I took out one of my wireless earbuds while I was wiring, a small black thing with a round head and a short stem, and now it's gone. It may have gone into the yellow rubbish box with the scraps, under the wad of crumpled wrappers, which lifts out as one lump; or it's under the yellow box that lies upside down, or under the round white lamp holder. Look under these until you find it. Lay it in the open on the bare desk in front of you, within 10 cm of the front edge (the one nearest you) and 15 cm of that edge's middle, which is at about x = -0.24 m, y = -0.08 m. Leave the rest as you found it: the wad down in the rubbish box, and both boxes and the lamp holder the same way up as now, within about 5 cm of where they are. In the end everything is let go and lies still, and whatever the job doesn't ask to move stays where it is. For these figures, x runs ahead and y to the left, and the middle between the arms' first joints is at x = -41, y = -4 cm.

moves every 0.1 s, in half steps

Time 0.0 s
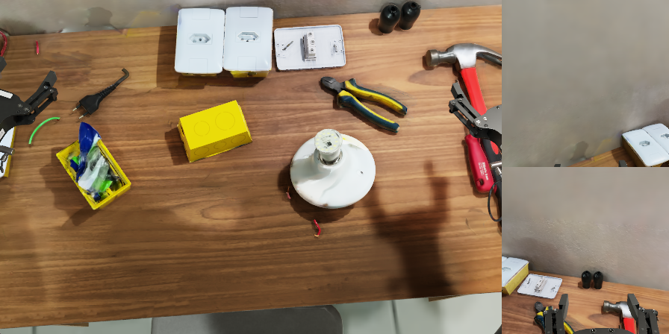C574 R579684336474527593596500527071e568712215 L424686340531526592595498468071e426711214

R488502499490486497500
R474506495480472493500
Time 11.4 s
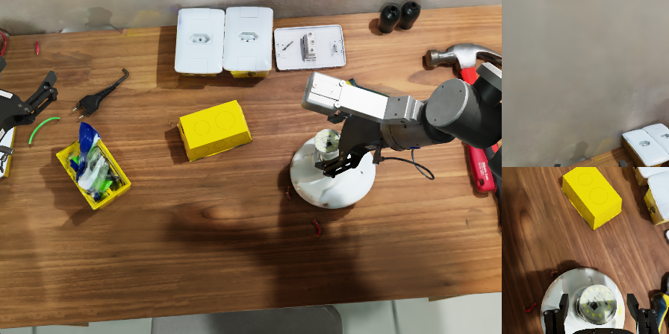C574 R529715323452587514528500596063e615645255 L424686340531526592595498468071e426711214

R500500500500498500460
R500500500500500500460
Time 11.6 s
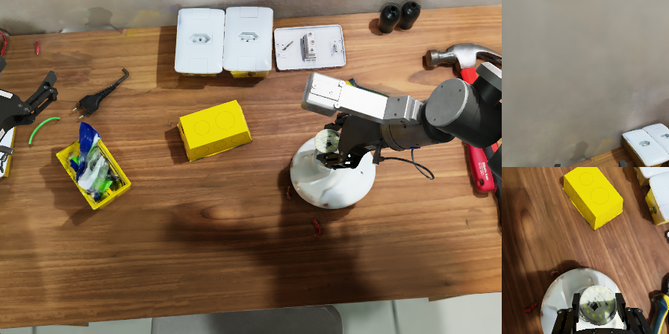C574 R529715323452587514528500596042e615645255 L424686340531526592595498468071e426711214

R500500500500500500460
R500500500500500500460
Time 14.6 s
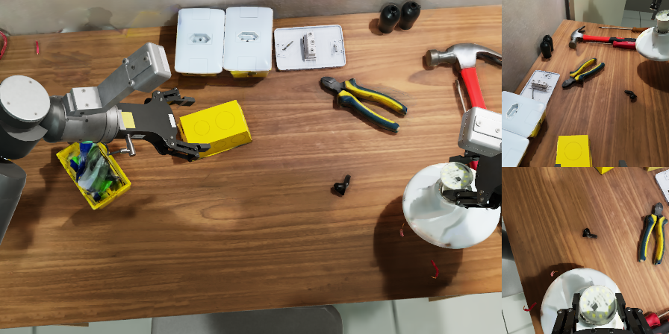C574 R570697305452587514528500596042e625642219 L484707326572567517525497403071e399690248

L613532480497554524500
L613532482501554526500e551440619
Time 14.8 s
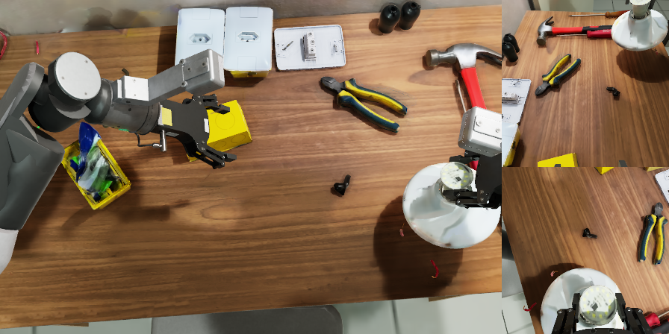C574 R570697305452587514528500596042e625642219 L493710325569572506511497401071e403687257

L615532480503556526500e564434615
L609534482508554528500
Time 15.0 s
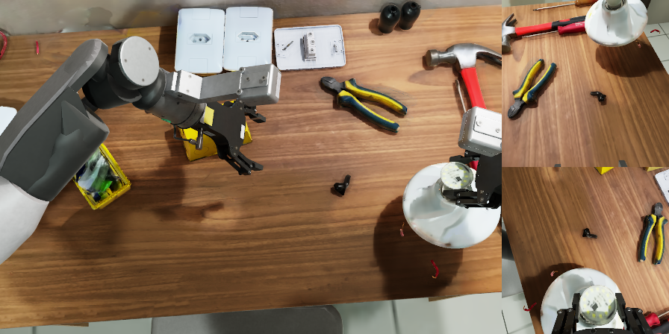C574 R570697305452587514528500596042e625642219 L507715322560580490486498401071e411680271

L609532482509552526500
L609532480509552524500
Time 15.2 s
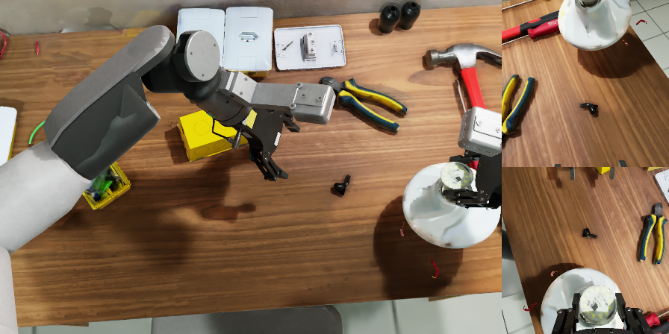C574 R570697305452587514528500596042e625642219 L519719319550585482468499405071e422674280

L583526485509542518500
L562520493509530514500
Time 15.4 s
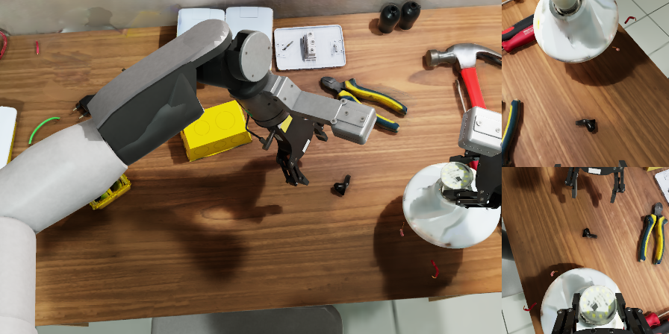C574 R570697305452587514528500596042e625642219 L527721318543588478455500411071e431669285

L530510498504514508500
L510502499502504504500e513482509
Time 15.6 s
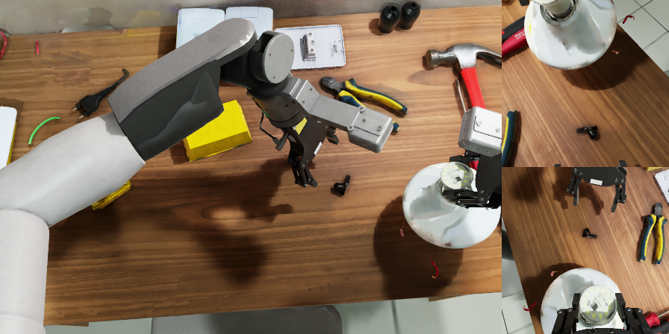C574 R570697305452587514528500596042e625642219 L530722317540589478451500413071e434667287

hold
L496500504
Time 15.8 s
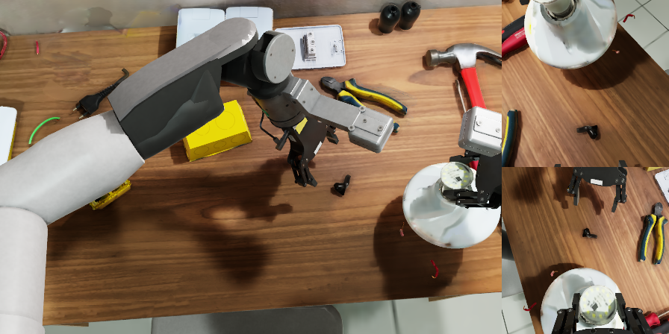C574 R570697305452587514528500596042e625642219 L529722317540589478451500413071e434666287

hold
hold
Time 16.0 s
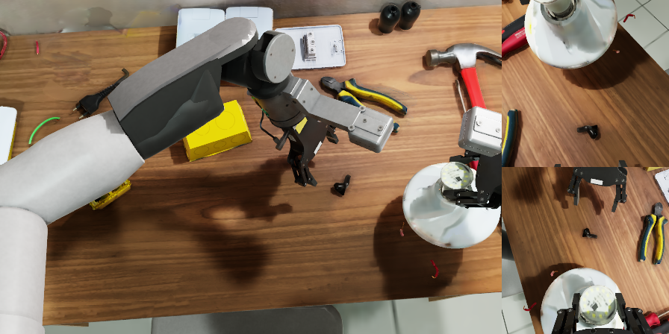C574 R570697305452587514528500596042e625642219 L529722317540589478451500413071e435666287

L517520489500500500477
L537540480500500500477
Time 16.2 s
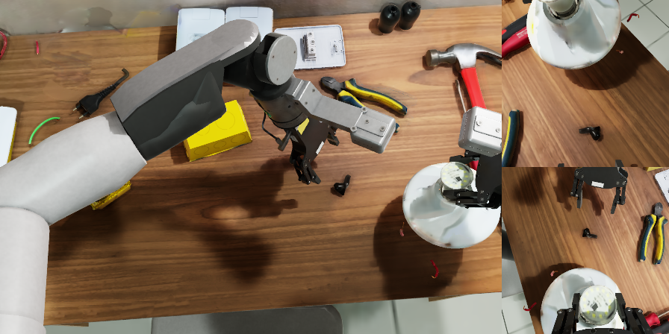C574 R570697305452587514528500596042e625642219 L531724317540589479452501412056e436667287

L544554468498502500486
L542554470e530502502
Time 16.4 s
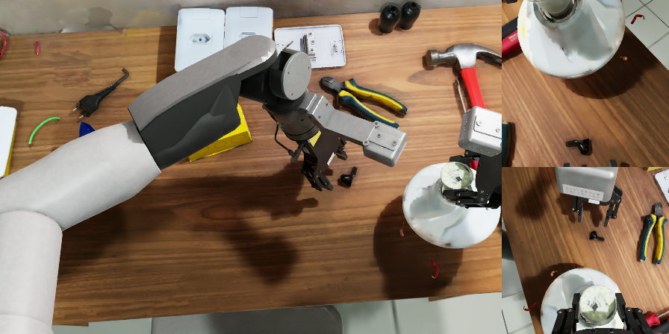C574 R570697305452587514528500596042e625642219 L536729314541589478452501412049e439668286

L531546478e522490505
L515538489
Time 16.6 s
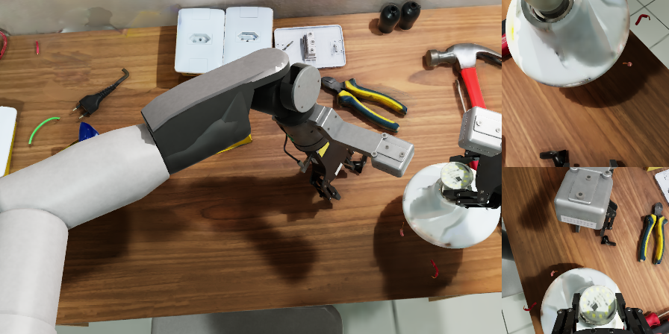C574 R570697305452587514528500596042e625642219 L538733312540589478451500413049e441668287

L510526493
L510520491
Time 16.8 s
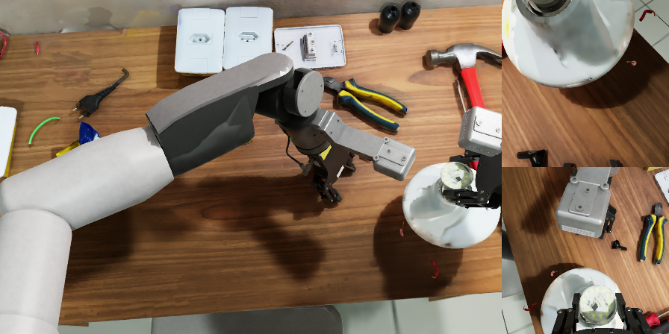C574 R570697305452587514528500596042e625642219 L540736312540589478451500413049e442668287

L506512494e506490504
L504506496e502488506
